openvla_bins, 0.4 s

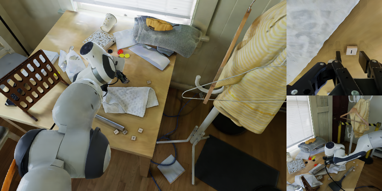R -100 -94 1039, 38 28 88, -54 -71 46, 37. Camera 868, 1 -52 -85

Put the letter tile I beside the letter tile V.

129 130 132 128 128 128 108
